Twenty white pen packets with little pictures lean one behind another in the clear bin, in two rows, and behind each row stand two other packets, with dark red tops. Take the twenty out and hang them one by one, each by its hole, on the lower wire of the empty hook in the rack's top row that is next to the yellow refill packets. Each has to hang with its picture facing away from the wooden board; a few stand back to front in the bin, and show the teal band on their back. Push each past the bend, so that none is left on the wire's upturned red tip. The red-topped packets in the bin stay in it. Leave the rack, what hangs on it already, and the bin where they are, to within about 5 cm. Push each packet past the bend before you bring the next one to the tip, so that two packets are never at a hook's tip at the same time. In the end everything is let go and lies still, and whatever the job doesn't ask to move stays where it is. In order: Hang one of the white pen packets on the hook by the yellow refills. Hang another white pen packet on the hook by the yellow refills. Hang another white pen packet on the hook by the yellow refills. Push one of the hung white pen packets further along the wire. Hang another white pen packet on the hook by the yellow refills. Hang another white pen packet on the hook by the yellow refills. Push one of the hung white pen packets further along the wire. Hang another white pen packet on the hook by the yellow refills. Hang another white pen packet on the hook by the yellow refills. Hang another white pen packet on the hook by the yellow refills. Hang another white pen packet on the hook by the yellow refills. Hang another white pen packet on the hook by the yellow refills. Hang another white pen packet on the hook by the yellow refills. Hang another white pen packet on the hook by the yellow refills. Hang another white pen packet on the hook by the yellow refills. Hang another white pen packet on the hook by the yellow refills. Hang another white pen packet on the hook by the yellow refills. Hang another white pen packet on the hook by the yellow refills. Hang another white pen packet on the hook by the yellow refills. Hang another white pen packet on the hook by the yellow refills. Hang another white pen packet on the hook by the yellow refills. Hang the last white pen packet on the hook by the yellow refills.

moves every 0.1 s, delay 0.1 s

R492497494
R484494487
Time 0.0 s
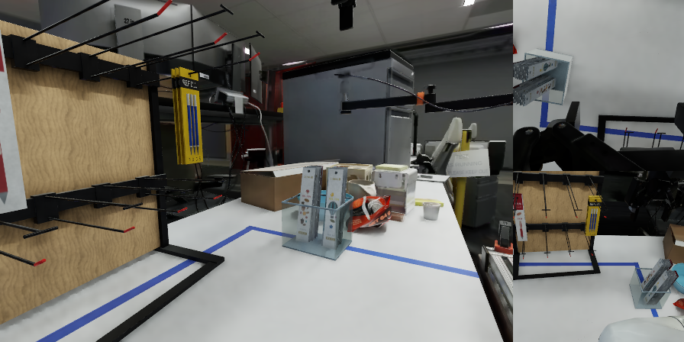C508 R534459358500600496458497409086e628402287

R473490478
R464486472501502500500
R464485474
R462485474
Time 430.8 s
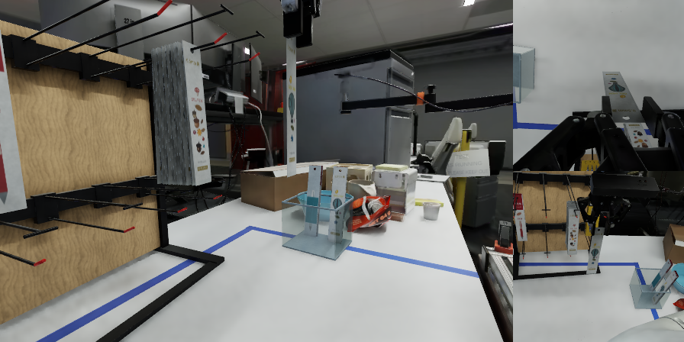C508 R513472335499600499452499412033e627399297

R473495495
R471496497
R471496497
R473496498
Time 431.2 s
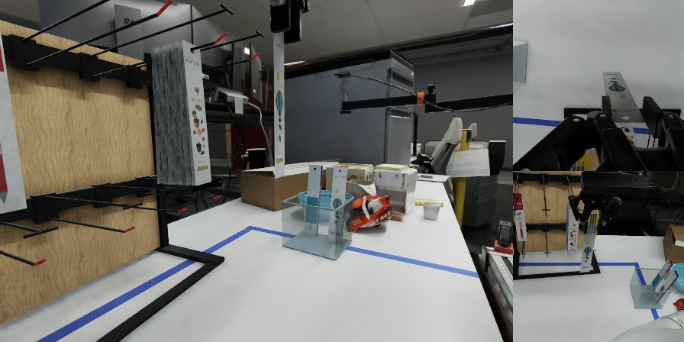C508 R508472332499600499455499411033e624397298

R475496498
R477496498
R478496498
R479496497
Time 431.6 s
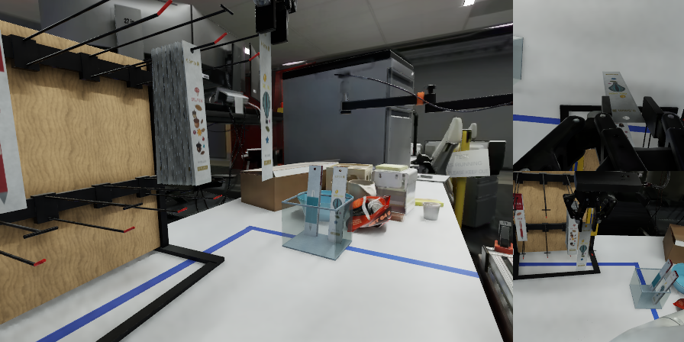C508 R504472331500600499455499410033e620396299

R480495498
R483495499
R485495500
R487495501
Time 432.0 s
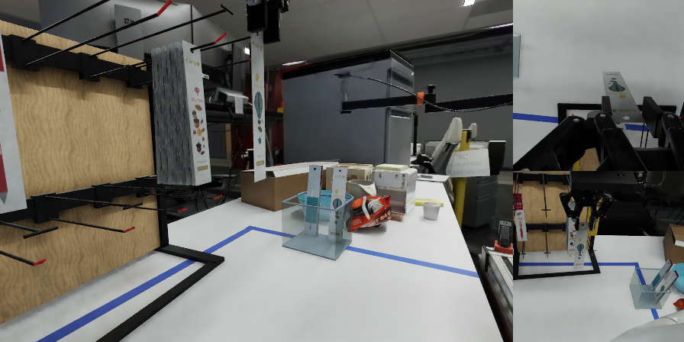C508 R502472330500600499455499410033e618395300

R488495501
R488496501
R490497501
R493498501
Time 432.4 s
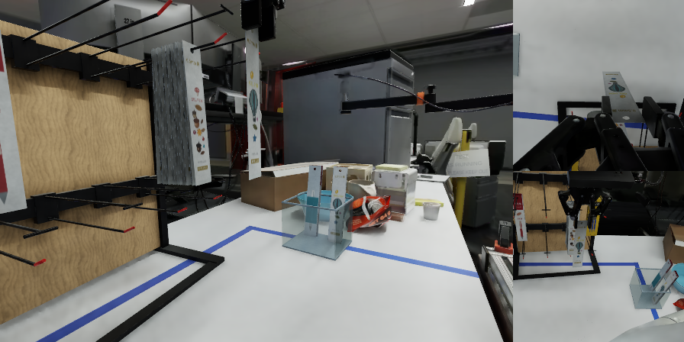C508 R500471330500600499455499411033e617395300

R497499502
R500500502
R502500502
R503499502
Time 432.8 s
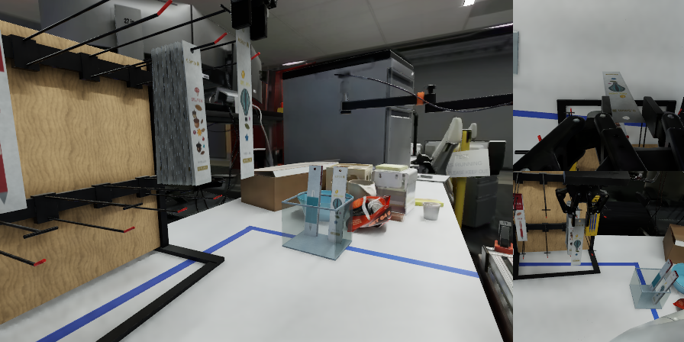C508 R498471330500600500454500411033e614394301

R504499501
R503499500
R503499499
R503499499
R503499499
R503499500
R503499500
R503500500
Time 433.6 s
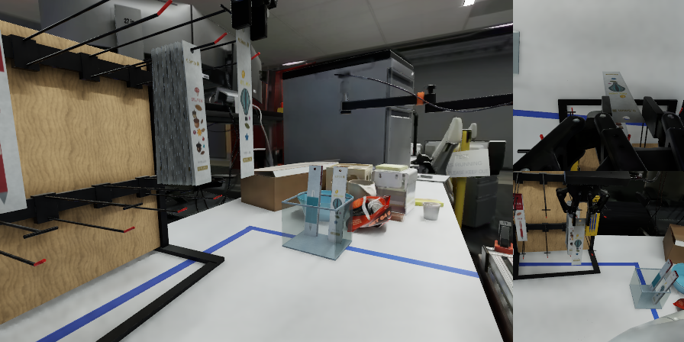C508 R498471331500600500453500412033e614394300

R503501500
R502501500
R502501500
hold
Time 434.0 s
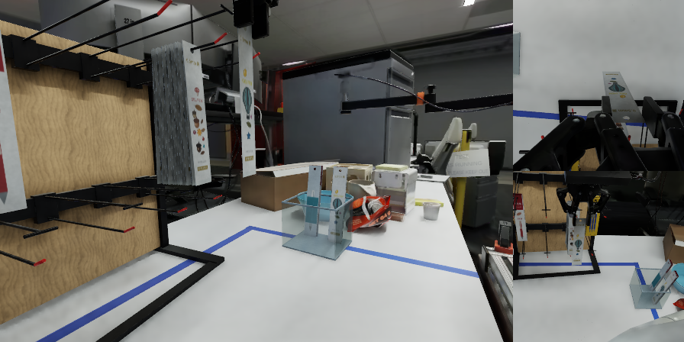C508 R499471331501600500454500411033e614394300

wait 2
R497502501
R494502502
R490502503
R487502503
R486502503
R483501504
R481500504
R480499505
R479499505
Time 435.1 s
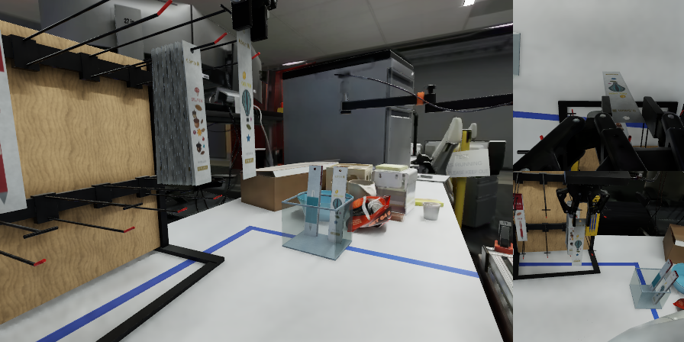C508 R498471331501600499454500411033e613394301

R478499506
R480500506
R481500505
R483500505
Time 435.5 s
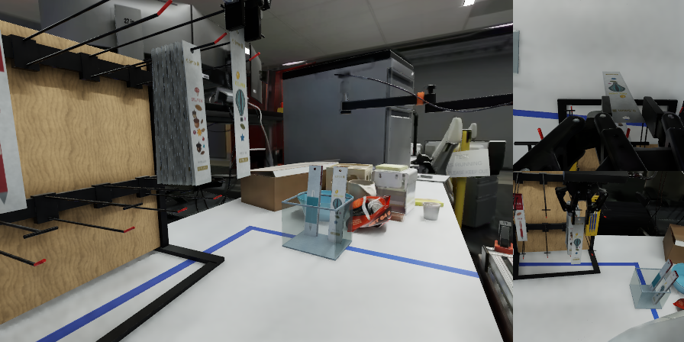C508 R496471331502600499454500411033e611393301

R485500504
R486500504
R486500504
R488500503
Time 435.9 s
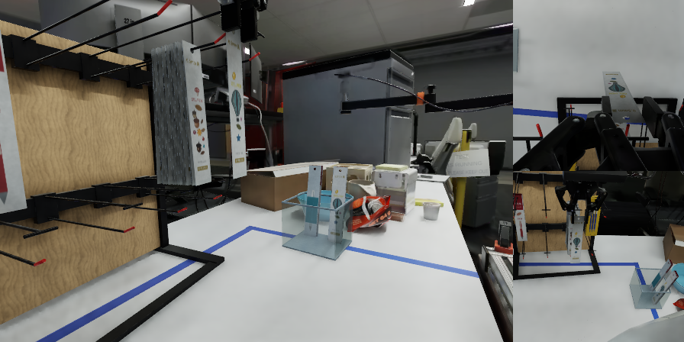C508 R494471332501600499454500411033e610393302

R492500502
R495500501
hold
hold
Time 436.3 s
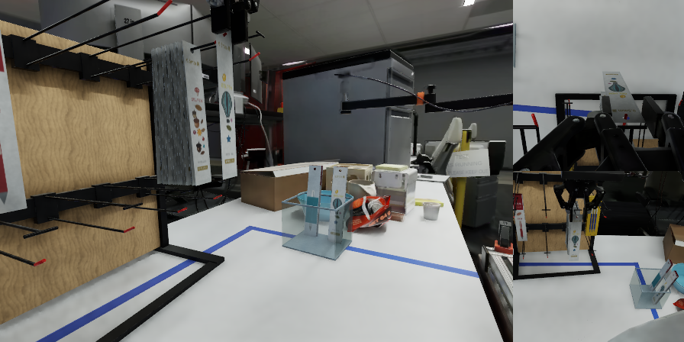C508 R492472332501600499454499411033e608392302

hold
R501498500
R501499501
R501499501
R501499501
R501499501
R501499501
R501499501
R501499501
R501499501
R501499501
R501499501
R495503503
R489507506
R480507511
R472507515
R468506516
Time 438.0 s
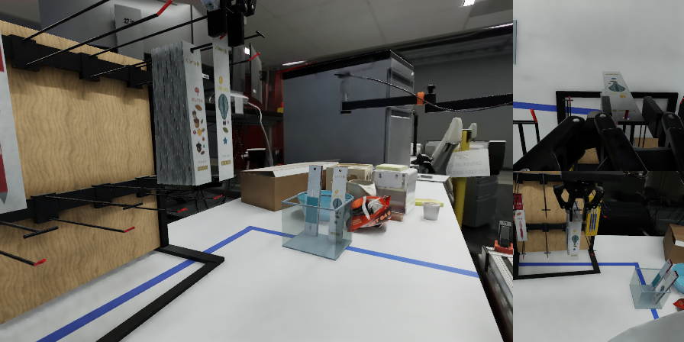C508 R491473333500600500454500411033e606392303

R466504516
R473502512
R481502507
R489502503
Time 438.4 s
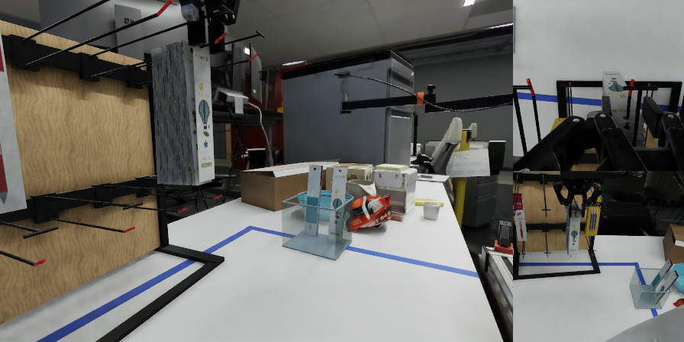C508 R483473338499600501453501412033e600391305

R493502501
R495502501499500499520
R496502501499500499520
R496502501499500499520
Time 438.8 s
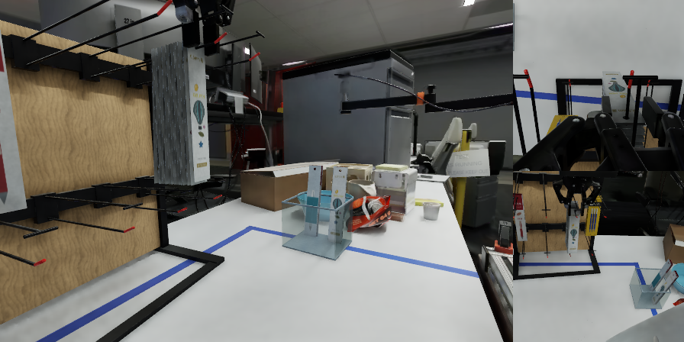C508 R482473338499600501453500412039e598391305

R498503500499500499514
R501505499499500498505
R502505498
R512503492
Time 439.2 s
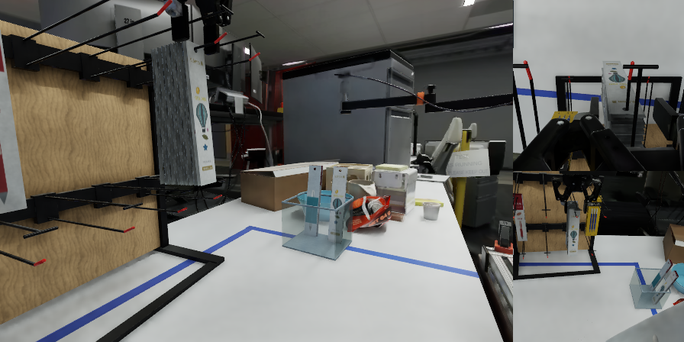C508 R481473339499600501453500412053e597391306

R522500487
R535498481
R547497475
R549497474
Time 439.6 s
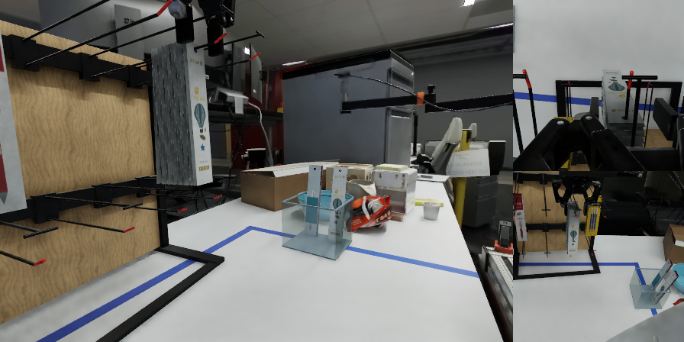C508 R484474337501600500454501411053e599391305

R555498475499505501500
R558501476499510501500
R555503478499512501500
R556506485498516500500
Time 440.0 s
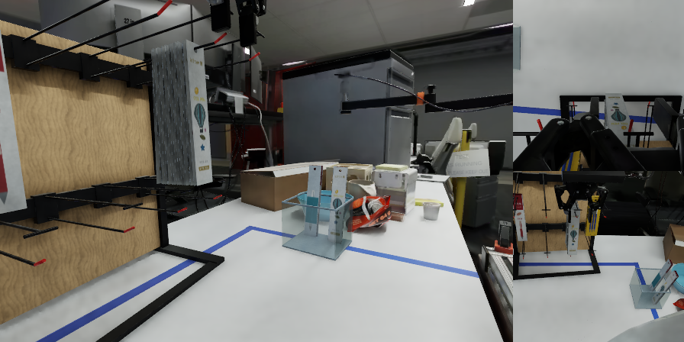C508 R497472332502600501450501413053e611394301

R557509491498520500500
R550510496498519500500
R548513505498521500500
R547515512497523500500
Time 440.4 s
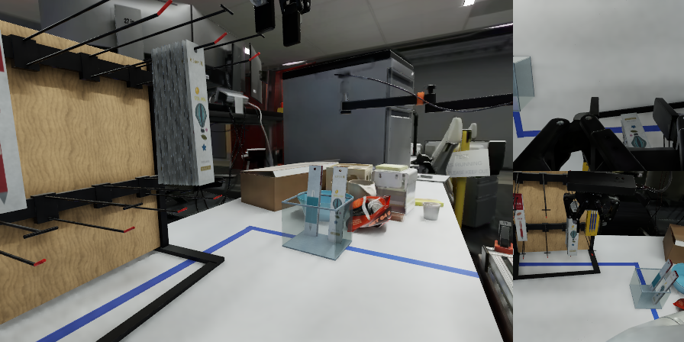C508 R509474332503600500437502422053e621397297

R540515512497521500500
R539516516497522500500
R539517518497523500500
R534516516498520500500
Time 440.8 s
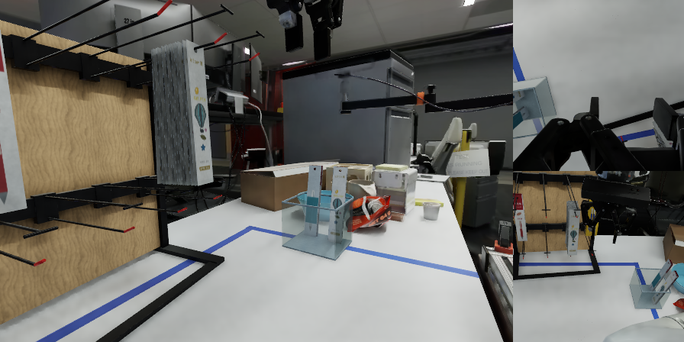C508 R519477339504600497423501436053e626399293

R534517520498521500500
R534517523498522500500
R530516522499520500500
R529517526500521500500
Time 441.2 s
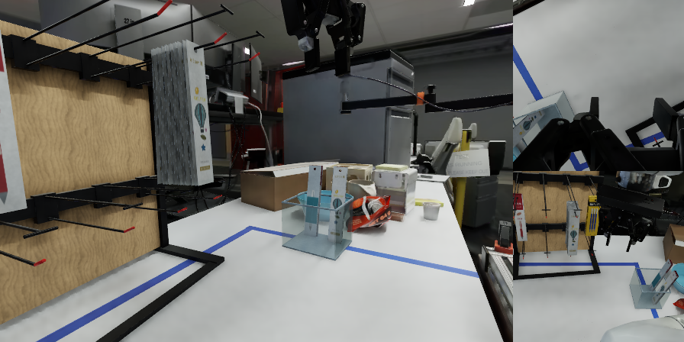C508 R526481346504600493414500449053e627400290

R527518530500522500500
R522516527501520500500
R520518531500521500500
R518520534500522500500
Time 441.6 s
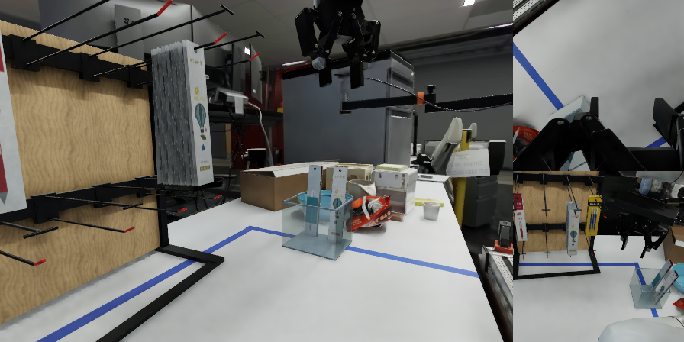C508 R533484354503600491406500466053e625400288

R515519531500520500500
R514520534500521499500
R513521537499522499500
R510518533500520499500
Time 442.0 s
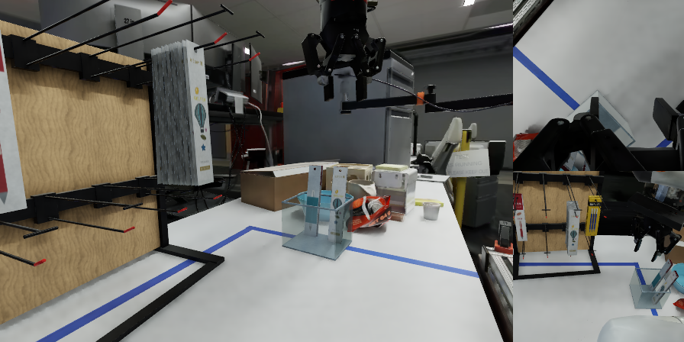C508 R538489366501599489401499486053e620398289

R509517537499521499500
R507516540499522499500
R506513536499520499500
R505514539499521499500
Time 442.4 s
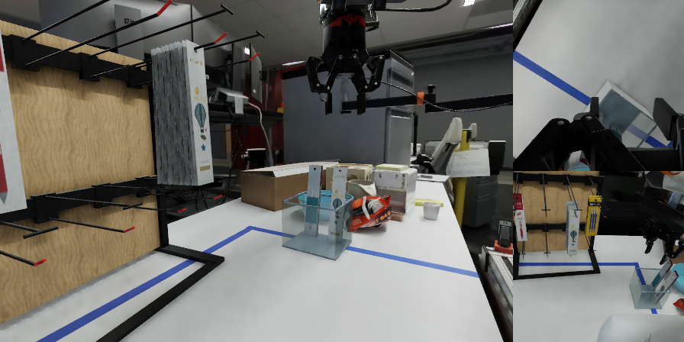C508 R541493375499599487400500503053e615395293

R505515541499522500500
R503513536499520500500
R503517536498521501500
R502521536497523501500
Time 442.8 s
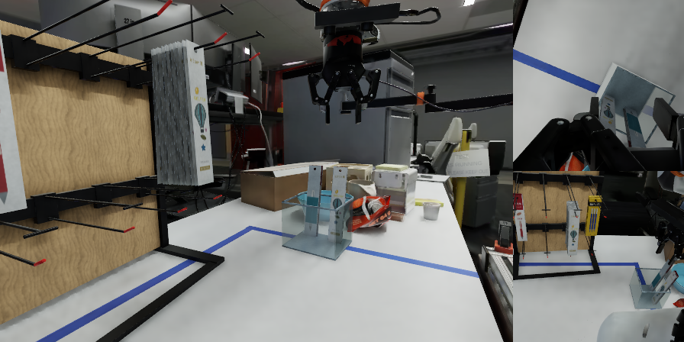C508 R544497387498599487403501522053e607393300

R501519531497520502500
R501525530497521502500
R500527527498521502500
R500528524498521502500
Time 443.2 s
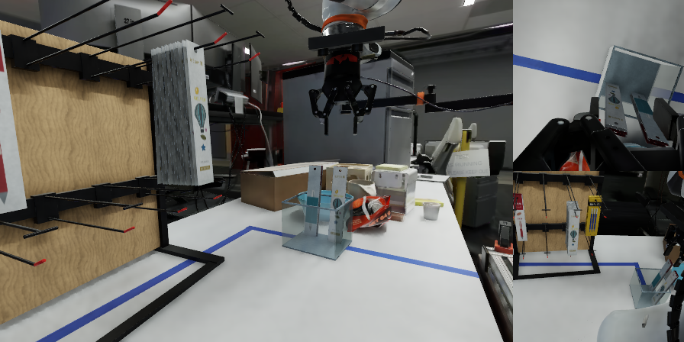C508 R546504397494599486408500540053e601392308

R500527518498518501500
R499524513498514501500
R498520509499511501500
R498516506499510502500
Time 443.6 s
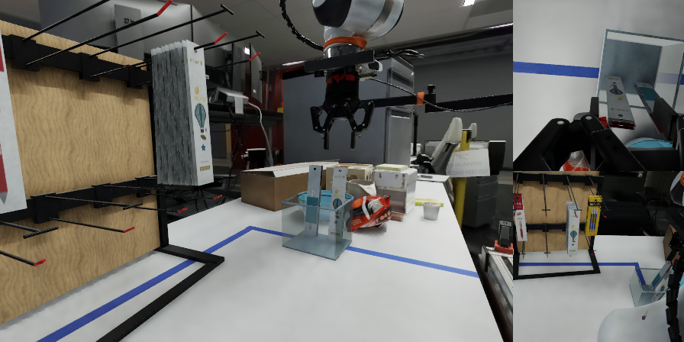C508 R547512402493599485414502551053e596391314

R498513504500509502500
R498510503500508502500
R498509502500508502500
R498509501500507502500
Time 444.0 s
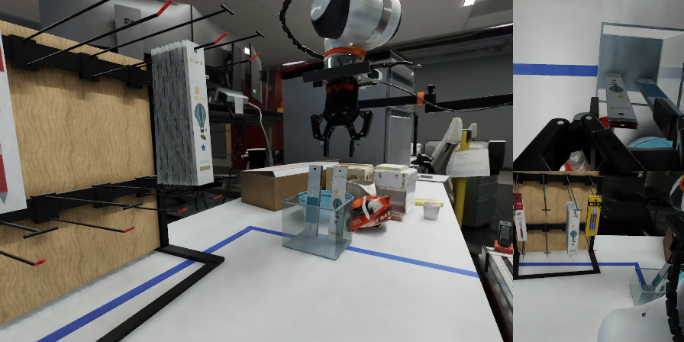C508 R548515403492599485416502554053e594392317

R498510501500507502500
R498508500500507502500
R498506499500506502500
R498503498500505502500
